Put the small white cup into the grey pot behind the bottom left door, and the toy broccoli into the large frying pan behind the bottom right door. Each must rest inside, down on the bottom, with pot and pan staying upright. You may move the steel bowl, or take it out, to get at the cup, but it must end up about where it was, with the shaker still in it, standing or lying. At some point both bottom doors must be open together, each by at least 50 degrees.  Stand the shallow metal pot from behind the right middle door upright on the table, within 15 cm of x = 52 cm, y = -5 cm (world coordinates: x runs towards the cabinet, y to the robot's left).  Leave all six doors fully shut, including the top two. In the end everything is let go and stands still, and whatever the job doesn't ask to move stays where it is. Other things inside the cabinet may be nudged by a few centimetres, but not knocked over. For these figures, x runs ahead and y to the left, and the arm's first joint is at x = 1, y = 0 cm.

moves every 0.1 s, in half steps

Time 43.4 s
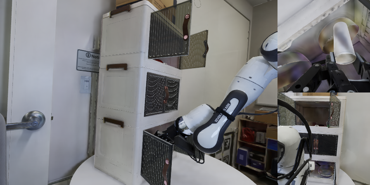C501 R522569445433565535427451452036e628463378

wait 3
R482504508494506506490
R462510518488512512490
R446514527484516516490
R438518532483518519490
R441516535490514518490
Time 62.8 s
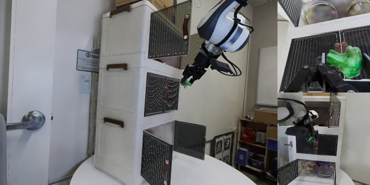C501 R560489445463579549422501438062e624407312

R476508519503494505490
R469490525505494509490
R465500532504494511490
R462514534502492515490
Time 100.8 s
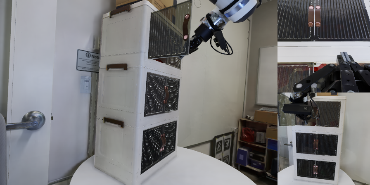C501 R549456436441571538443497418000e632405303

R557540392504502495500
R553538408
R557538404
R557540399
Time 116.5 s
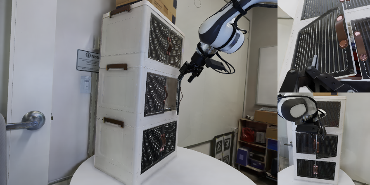C501 R560484458463580548421500439088e632409325

R497506506
R498508504
R499504503
hold
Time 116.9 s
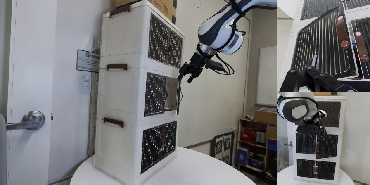C501 R559485459463580547421500439088e632409327

hold
hold
R502500496
R502500496
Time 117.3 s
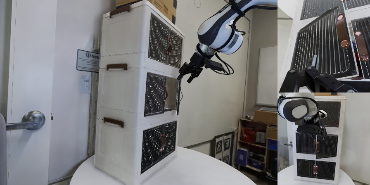C501 R559485459463580547421500439088e632409327

R502500496
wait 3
R496500514
R492500530
R486502548
R482504560
R494508552
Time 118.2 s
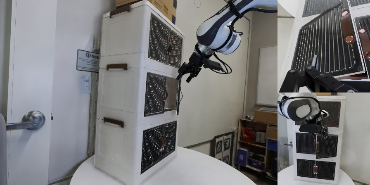C501 R559485463464580547422501438088e632410330

R506508541
R526506524
R541502511497500499500
R562502503
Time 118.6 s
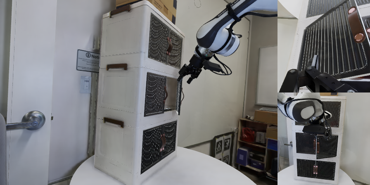C501 R562486466464581547421501439088e632412333

R583500500497498499500
R570496496
R578498494497500499500
R580500490
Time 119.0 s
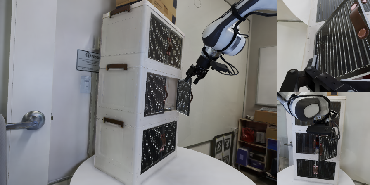C501 R573486469465582546421501439088e634411332

R583502488496498500500
R592504495
R595504504496498498500
R594504510
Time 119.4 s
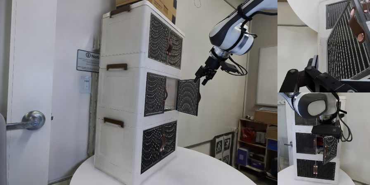C501 R587487471467583544421501439088e637411332

R588502520497500499500
R583498530496498500500
R575494541
R568494557497498502500
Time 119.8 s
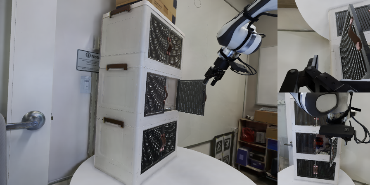C501 R601487474469585542421502439088e639411333

R564498569
R556504576497498502500
R540506564
R529508562
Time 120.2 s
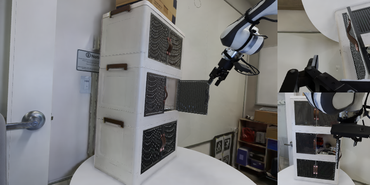C501 R609486481469586541420500440088e641414339

R522506557
R520504553
R520504549500496500500
R518504543
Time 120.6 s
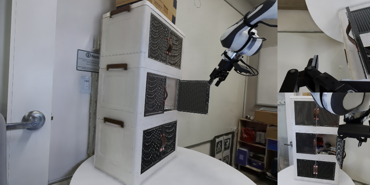C501 R612486487469586540420500439088e643417344

R516504539
R514504536
R512504532500496500500
R511504531
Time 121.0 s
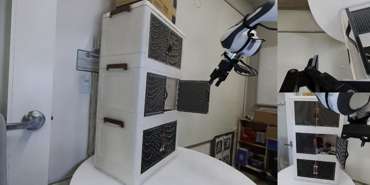C501 R614486490469587539421499439088e643419347

R511504531
R508504525
R505504520
R505506516
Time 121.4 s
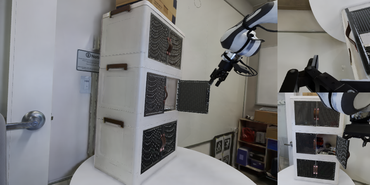C501 R615486492469587539421499439088e644420349

R503506512
R502504511
R501504506
hold
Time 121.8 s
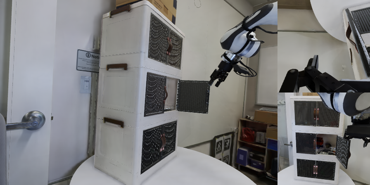C501 R616487493469587539421500438088e644421350

hold
hold
R496498498
hold
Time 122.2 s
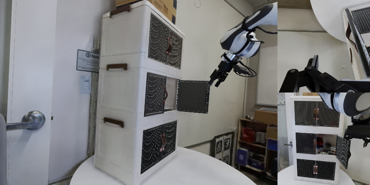C501 R616487493469586539422500438088e644421350

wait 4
R514492473
R530484448
R540476426
R513476404499502498474
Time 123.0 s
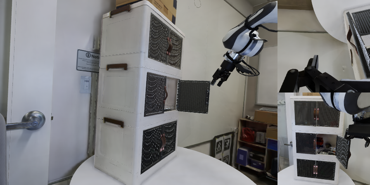C501 R620486491469587539422501438086e645419347

R480480391498502501474
R459488394498500501477
R445494395501502502466
R445498398501504502477
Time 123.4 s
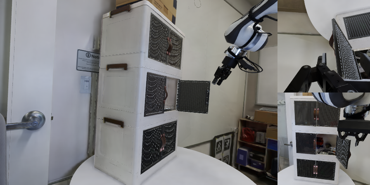C501 R614483479469588537423500436058e643413338

R450500411504506502479
R442506421505506504472
R432512431505508504482
R426518437504508507485
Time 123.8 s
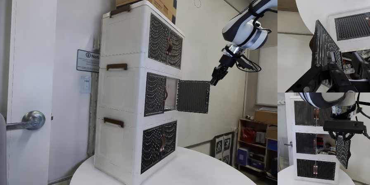C501 R604484470469587537425501434029e640410331

R420528454504508507492
R418534472507506508500
R417538486507506508500
R444528491504506507500
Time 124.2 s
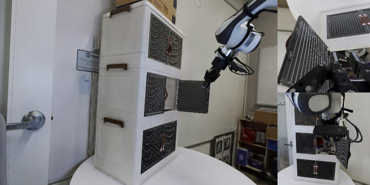C501 R592489466467586538426501433026e638410329

R442532500505506509500
R437534507505506509500
R423542511506506510500
R438534509505506509500
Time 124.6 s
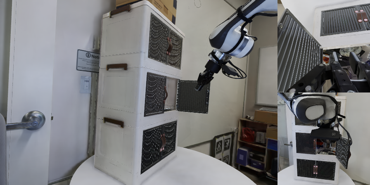C501 R582493466465585539427501432026e636411332

R435538513505506509500
R435538520505506509500
R424540524507504508500
R439530522505506509500
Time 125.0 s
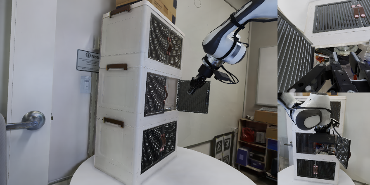C501 R572499467462583540428500431026e635413337

R437532535507506508500
R437532546508506509500
R435534555510504508500
R444530547507504508500
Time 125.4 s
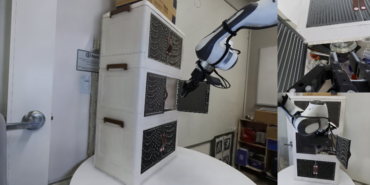C501 R564504471459581543428500430026e633417343

R451528547507506508500
R457522546507506508500
R463518543507506508500
R465516539506506506500
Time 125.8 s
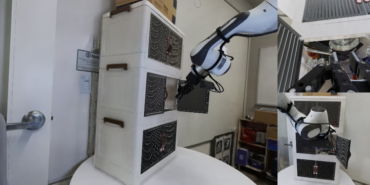C501 R558507475457579544429500430026e631421349

R469514534506506506500
R473512530506506506500
R479510527505506504500
R479510524505506504500
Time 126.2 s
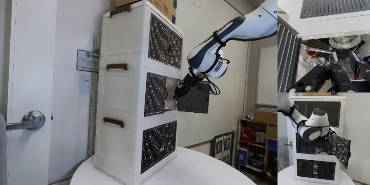C501 R555509478456577545429500430026e630424352

R479508524505506504500
R481508523505506504500
R485506518504506502500
R489506516504506502500
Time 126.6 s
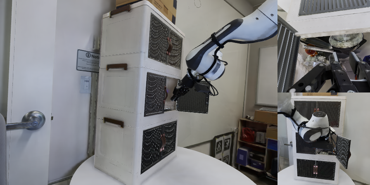C501 R553510480455577546429500430026e630425354

R491504512504506502500
R494502510501506502500
R496502509
R495500508
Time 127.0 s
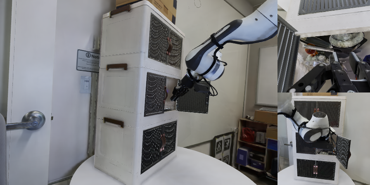C501 R553510480455576546428499430026e629426354

R497502506
R499502505
R500502504
hold
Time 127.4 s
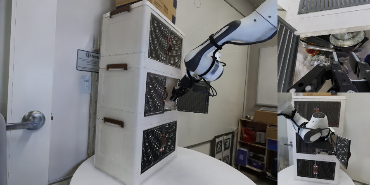C501 R552510481455576547427499432026e628426355

hold
hold
hold
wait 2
R487516517504498500500
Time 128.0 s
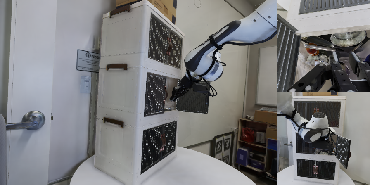C501 R552510482456576548427500432026e628427355

R475534536506498499500
R463548555509498499500
R456560568507500500500
R455562566507500500500
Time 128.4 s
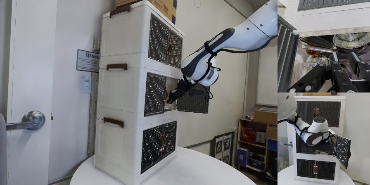C501 R548516487456575549427503431026e625432360

R460558563
R472538547
R478532538502498499500
R483526533
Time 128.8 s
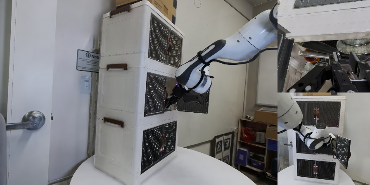C501 R544524493456574551428504431026e621441366

R486524527
R489526520496498498500
R492526514495498496500
R494524510494500497500
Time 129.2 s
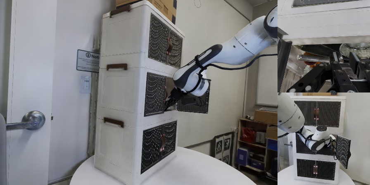C501 R542527495457575551428505431026e619445368

R495518508494500497500
R496516505494500497500
R498518504494500497500
R500520504494500497500
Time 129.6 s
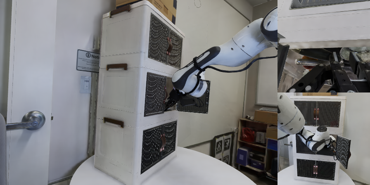C501 R541530496458576550428505431026e618447368

R500520504494500497500
R502514503494500497500
R501510502
R501504502
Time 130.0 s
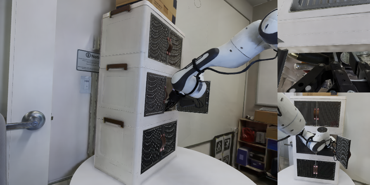C501 R541531496459577549428506431026e617448369

hold
R502502499496498500474
R503504498496498500474
R503504501497500499477
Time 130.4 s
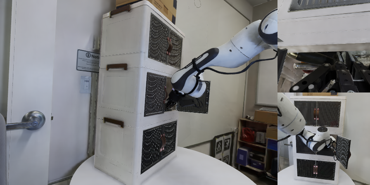C501 R541531496459578548428505430009e617448369

R504502500497500499487
R503502501498500501493
R502502499498500501494
R502502499500500500494
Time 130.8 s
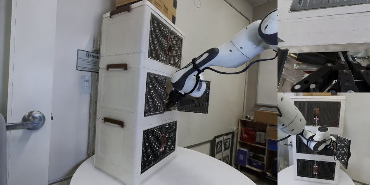C501 R541531496459578547428505430006e617448369

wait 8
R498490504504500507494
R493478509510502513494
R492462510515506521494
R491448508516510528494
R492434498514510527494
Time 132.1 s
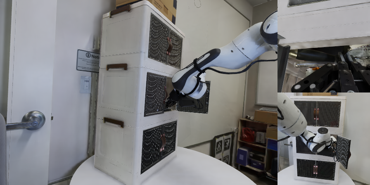C501 R540528499454572553425500434006e619449370

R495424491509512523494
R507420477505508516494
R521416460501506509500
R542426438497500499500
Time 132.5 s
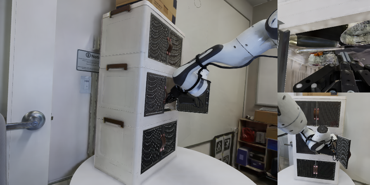C501 R541520499450566556422494438000e622446369

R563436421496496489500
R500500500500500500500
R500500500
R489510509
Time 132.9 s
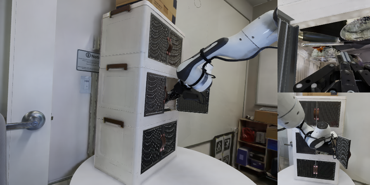C501 R544516496451567555422494438000e625440366

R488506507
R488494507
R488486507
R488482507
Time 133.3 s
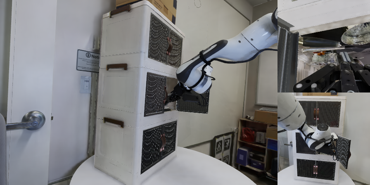C501 R544518497451568555422494438000e625442367

R487482505
R489486504
R492492502
R497498502
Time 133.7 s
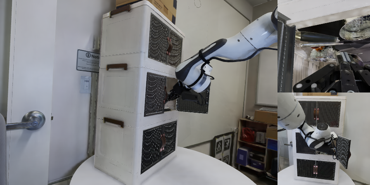C501 R543516497450566556422494438000e624442367

hold
hold
hold
hold
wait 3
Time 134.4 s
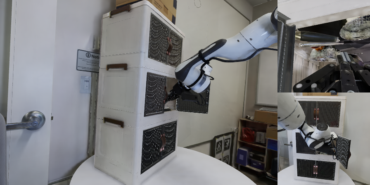C501 R543516497450566556422494438000e624442367

R498510501501502495514
R497522502502502492508
R494520501502502492506
R491522501502502492505
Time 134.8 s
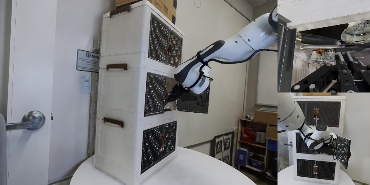C501 R543519497452567557422498437009e622443367

R492522502503504494509
R496522505503504494507
R496516505501504495500
R496516505500506496509
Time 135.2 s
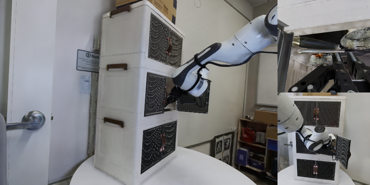C501 R542522497455567558422501437018e619444367

R496514505500506496509
R496516505501506495506
R496518505501504495500
R498514504
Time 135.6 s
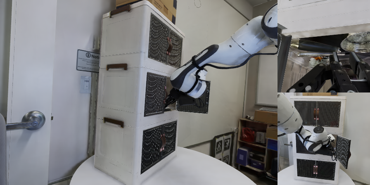C501 R541524498457568559422504438025e616445367

R500510504
R500504504
R502502503
hold
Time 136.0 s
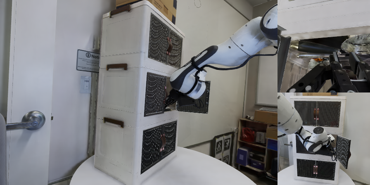C501 R541525498457568559422505438025e616445367

hold
hold
hold
hold
